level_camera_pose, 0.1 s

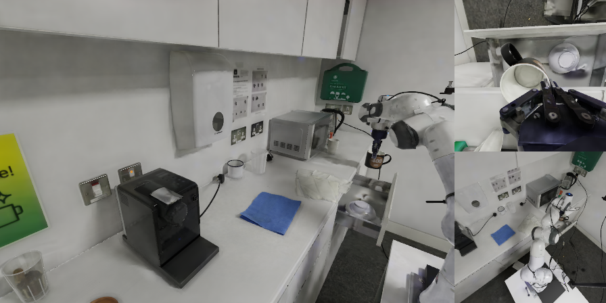R 852 483 1173, 4 100 -1, -66 2 -75, 5. Camera 590, 0 36 93, 100 0 0
R713621543504600499434502425005

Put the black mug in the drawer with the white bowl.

R716628544500600500436500423000
